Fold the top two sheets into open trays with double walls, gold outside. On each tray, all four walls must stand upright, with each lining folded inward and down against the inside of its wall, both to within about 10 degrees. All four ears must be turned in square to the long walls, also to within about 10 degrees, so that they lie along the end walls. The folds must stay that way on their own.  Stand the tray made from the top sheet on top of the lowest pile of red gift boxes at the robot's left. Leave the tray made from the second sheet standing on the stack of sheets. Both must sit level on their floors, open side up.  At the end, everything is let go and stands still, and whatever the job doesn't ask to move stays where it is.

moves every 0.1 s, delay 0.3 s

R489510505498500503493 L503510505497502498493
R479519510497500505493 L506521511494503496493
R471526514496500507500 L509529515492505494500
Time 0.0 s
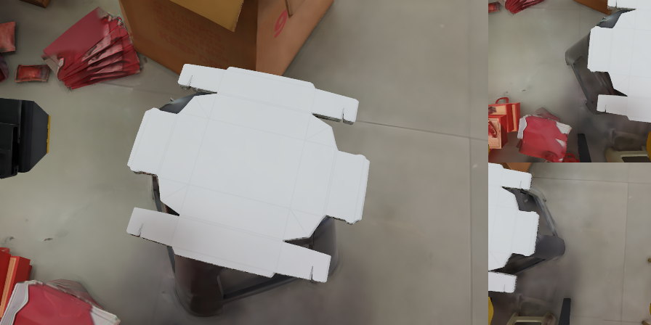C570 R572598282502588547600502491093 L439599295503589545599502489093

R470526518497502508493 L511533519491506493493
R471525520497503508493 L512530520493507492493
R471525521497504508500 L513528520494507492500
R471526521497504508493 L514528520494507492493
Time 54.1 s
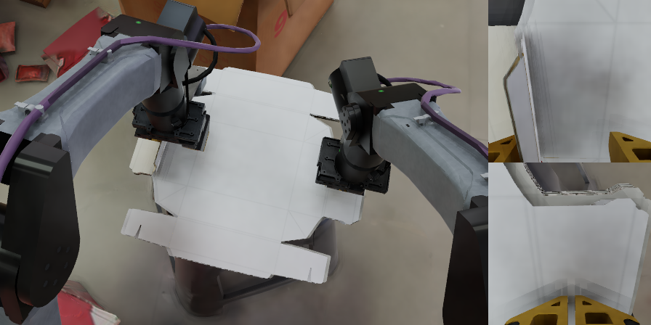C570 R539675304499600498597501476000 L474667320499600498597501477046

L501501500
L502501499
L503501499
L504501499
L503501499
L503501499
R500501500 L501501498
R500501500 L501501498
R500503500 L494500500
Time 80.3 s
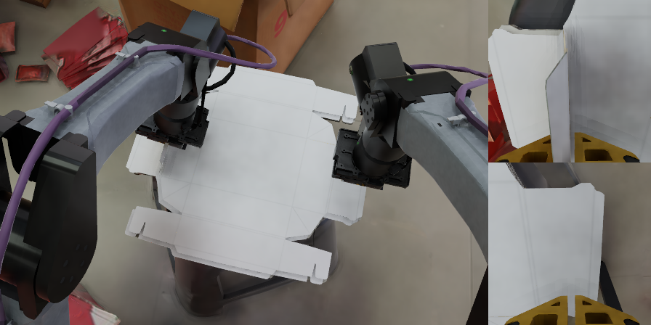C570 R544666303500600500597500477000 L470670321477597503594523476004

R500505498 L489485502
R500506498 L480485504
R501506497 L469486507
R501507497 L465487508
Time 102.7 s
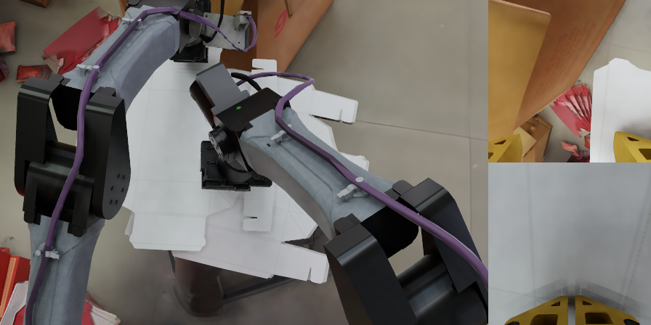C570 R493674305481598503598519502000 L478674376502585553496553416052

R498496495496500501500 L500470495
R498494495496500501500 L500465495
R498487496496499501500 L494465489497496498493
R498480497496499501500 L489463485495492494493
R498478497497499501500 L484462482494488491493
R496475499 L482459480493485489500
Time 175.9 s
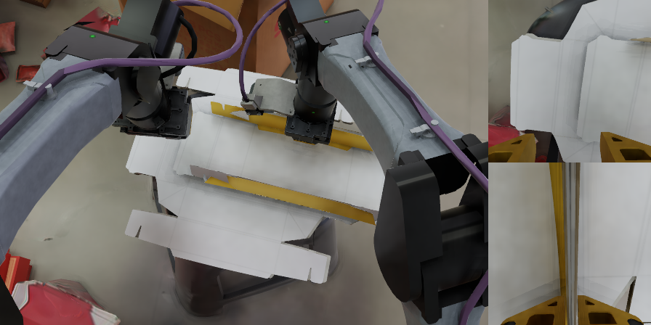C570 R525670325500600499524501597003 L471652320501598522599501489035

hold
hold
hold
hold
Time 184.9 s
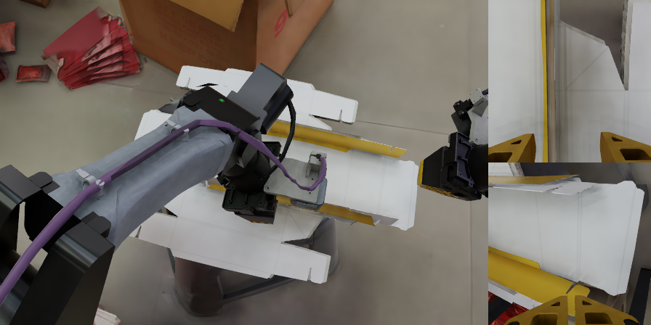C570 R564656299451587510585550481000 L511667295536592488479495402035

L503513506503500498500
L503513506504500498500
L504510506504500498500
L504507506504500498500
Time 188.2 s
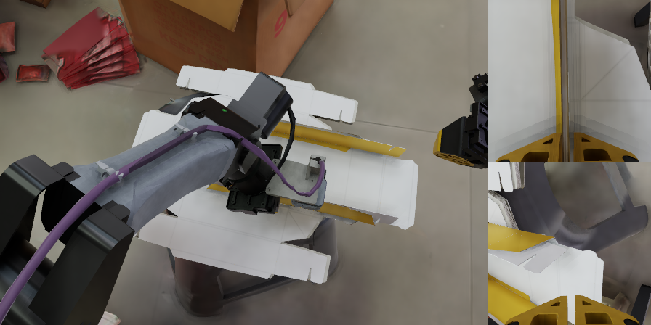C570 R574661314445583513580556481000 L512672297539592491478499402003

R475517525499499506500
R462518518499499506500
R462512502499500506500
R469509489500500506500
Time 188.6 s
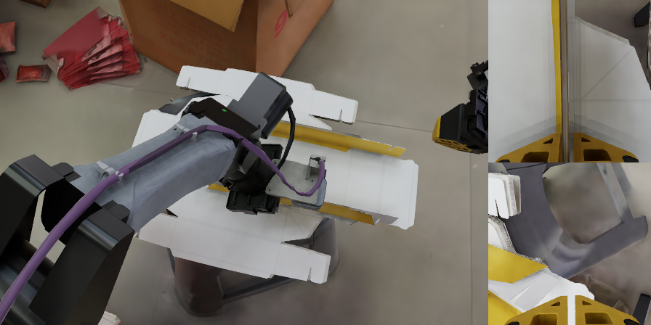C570 R574665322444582513580557482000 L512672297539592491478499402003

R476503476501501505500
R480489475506502503500
R475480482509501502500
R469480488510501502500
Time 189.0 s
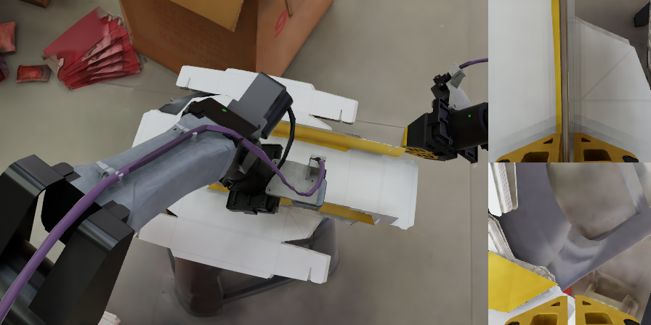C570 R564674316441581505578558478000 L512672297539592491478499402003

R463485497509501503500
R456490501507500503500
R459490509506500504500
R463489514506501504500
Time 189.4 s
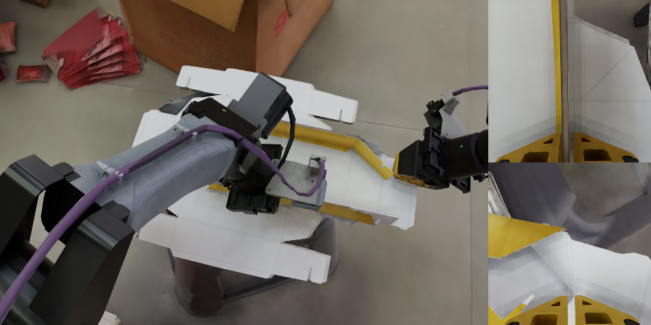C570 R557671306443582508579558479000 L512672297539592491478499402003

R475488514506502504500
R484488512505502504500
R504488504505501504500
R519488497505501504500
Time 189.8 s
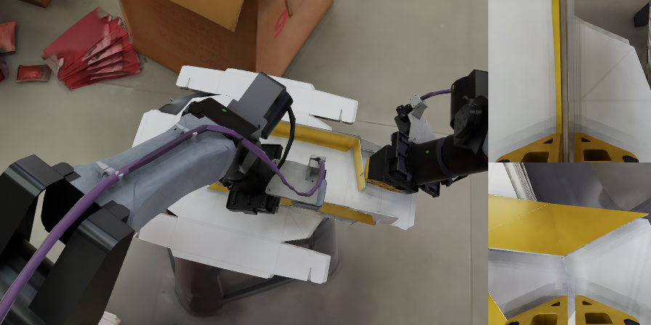C570 R547671307443582508579557480000 L512672297539592491478499402003

R530488490505500504500
R524488489504499504500
R521488483503497504500
R519488478503495504500
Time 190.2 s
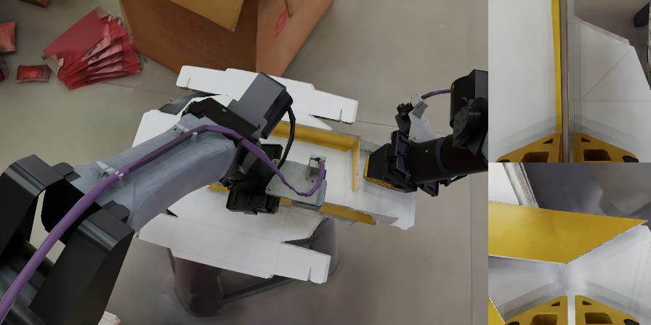C570 R553671306443582512579558478000 L512672297539592491478499402003

R524488473503495504500
R518488480503496504500
R508489473503496503500
R498490464503495503500
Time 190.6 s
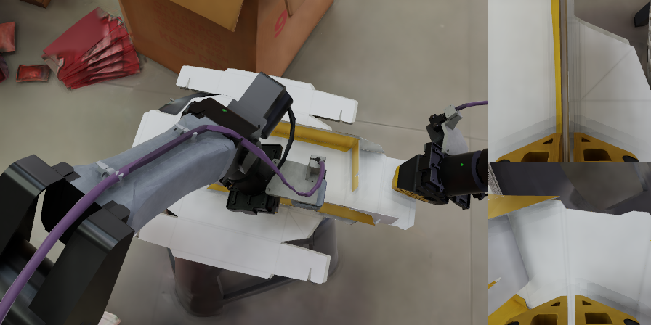C570 R563671301443581512578558478000 L512672297539592491478499402003

R495489455502495503500
R498489469503497502500
R492491471503497502500
R483493468502497502500
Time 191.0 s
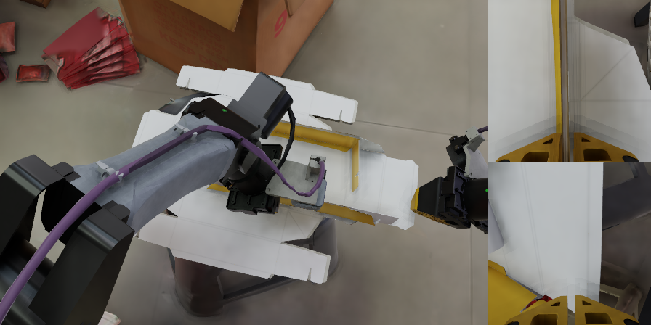C570 R566670290441580512577560479000 L512672297539592491478499402003

R480494466502497501500
R476493483504498500500
R472494500505498500500
R478496519505499500500
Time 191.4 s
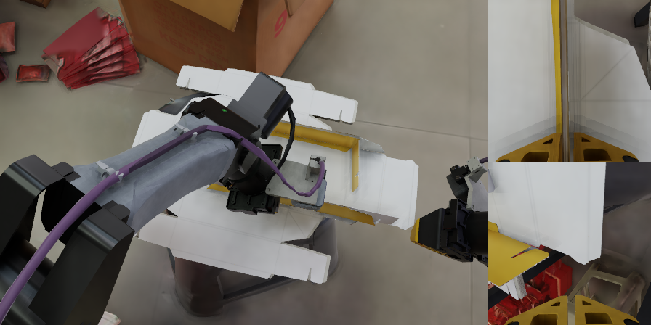C570 R562669278440579510576561478000 L512672297539592491478499402003

R486497530503500501500
R495496542503502502500
R498496552503502502500
R489497552503501503500
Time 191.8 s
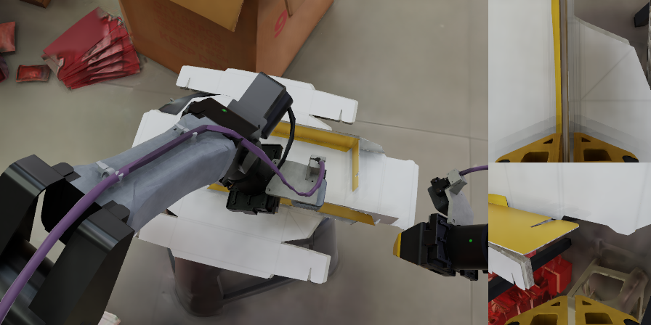C570 R556669278441580510578559482000 L512672297539592491478499402003

R482497545502501503500
R482497533502501504500
R480496526502501504500
R479497522502502504500
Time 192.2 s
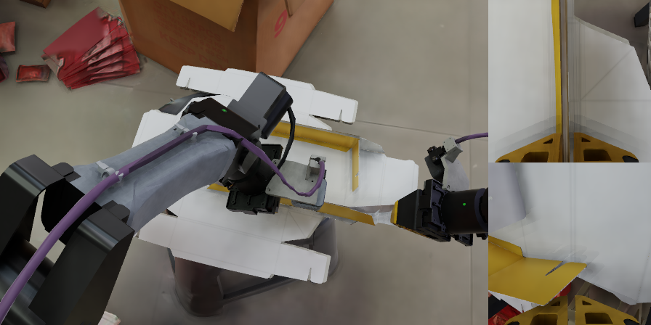C570 R556669291443581511579558482000 L512672297539592491478499402003

R477496522502501504500
R478496521502501504500
R481497519502501504500
R483497516502501504500
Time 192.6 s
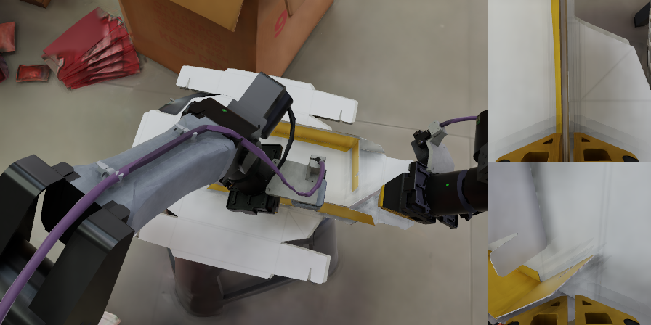C570 R551669295443582511579558481000 L512672297539592491478499402003

R484497515503500504500
R484497514503500504500
R483497514503500504500
R484497513503500504500
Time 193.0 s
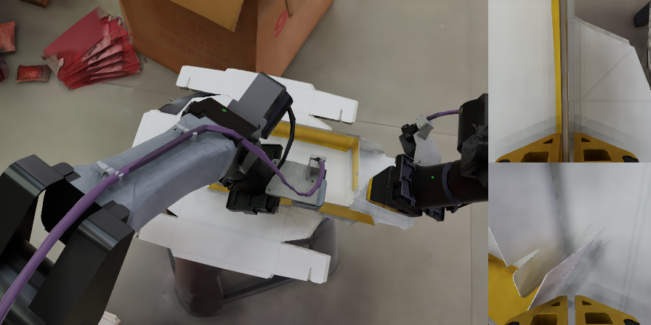C570 R548669298443582511579558480000 L512672297539592491478499402003

R487497511502500504500
R489497510502500504500
R491497509502499504500
R491497509503499504500
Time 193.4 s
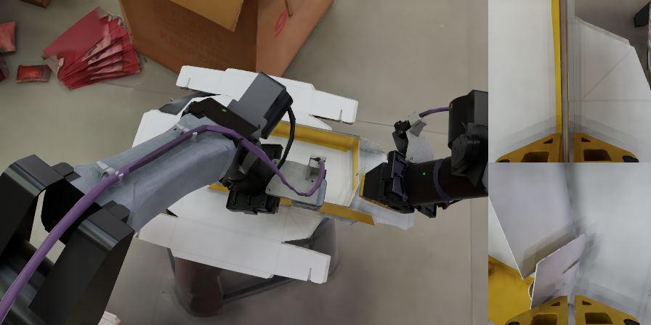C570 R546669299443582512579558480000 L512672297539592491478499402003

R491497509503499504500
R491497509503499504500
R492497508502499504500
R494498507502499503500
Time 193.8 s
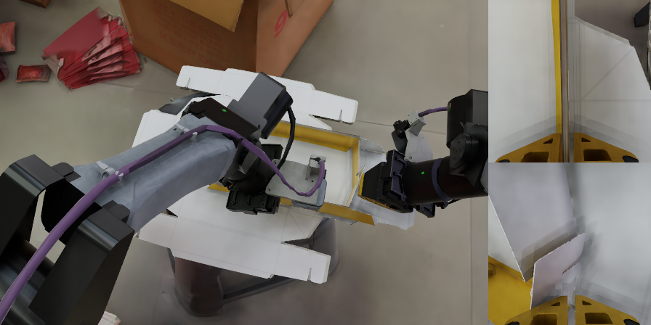C570 R545669299443581512579558480000 L512672297539592491478499402003

R497498505
R499498502
hold
hold
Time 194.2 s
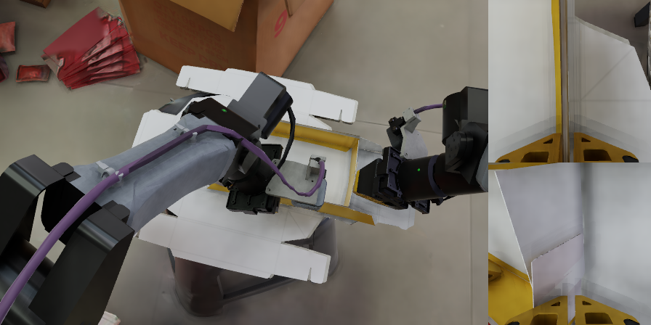C570 R543668301441579512577561481000 L512672297539592491478499402003

hold
R516500499
R531500498
R542501497
R545502492499499506500
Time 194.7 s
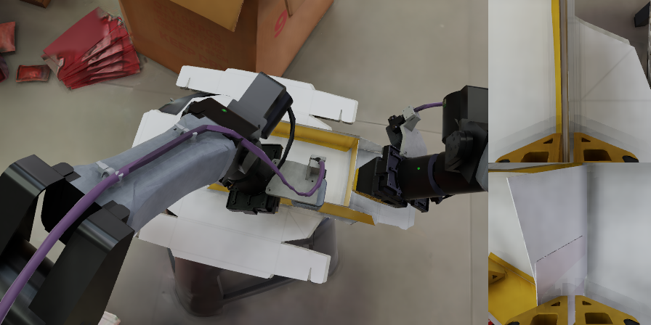C570 R543668301440579513577561482000 L512672297539592491478499402003

R539501487499497513500
R533500484500496519500
R529498483501495522500
R527494483502495524500
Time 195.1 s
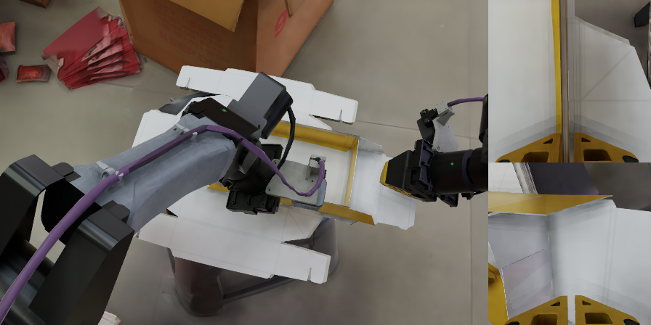C570 R558668304438577518574564482000 L512672297539592491478499402003

R525492483503495525500
R521502481501495519500
R517514479499496514500
R510516479498496509500
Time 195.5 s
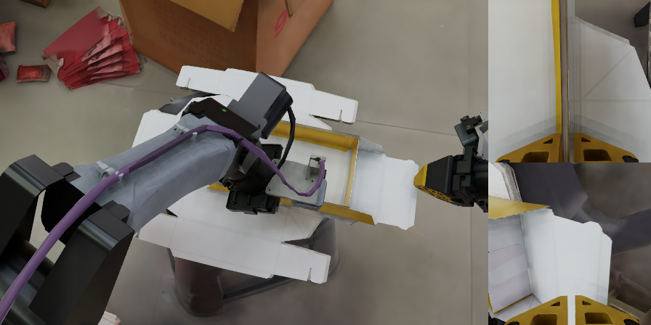C570 R571670304425563520561578486000 L512672297539592491478499402003

R502523483497497507500
R497527486497498505500
R491523489497498504500
R488518492498499503500
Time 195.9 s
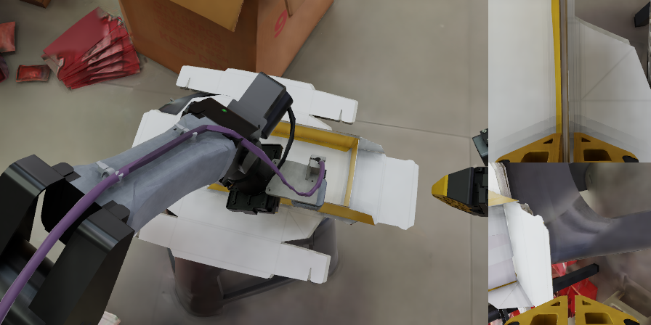C570 R577677301419556520555583489000 L512672297539592491478499402003

R483509494
R477505494498500503500
R472502495497500503500
R472498497497500503500
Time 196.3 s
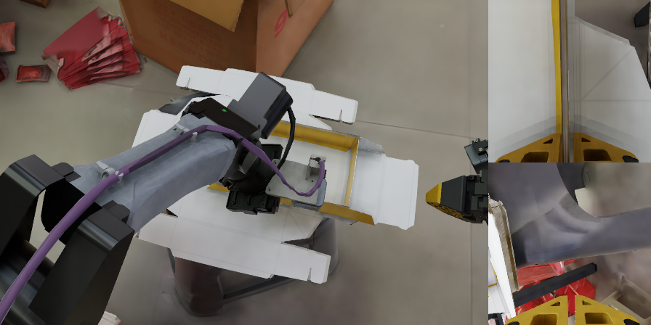C570 R576683301419555520554583490000 L512672297539592491478499402003

R483485497498501502500
R493473497
R498465497
R498461496
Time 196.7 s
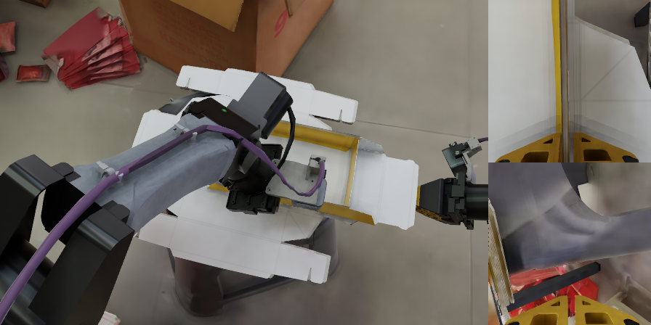C570 R568686300417554517552584489000 L512672297539592491478499402003

R493462493497501502500
R490462490495501503500
R481461491494501504500
R473461492494501504500
